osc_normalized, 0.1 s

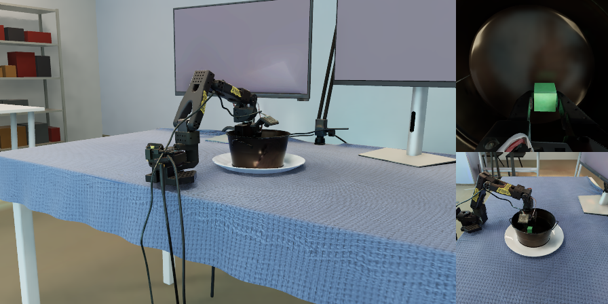R 247 -47 28, 4 -3 -100, -98 19 -5, 19. Camera -716 -596 240, 83 53 -18, 54 -84 0

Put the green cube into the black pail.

[-0.001, -0.003, -0.006, 0.001, 0.007, 0.000, 0.92]
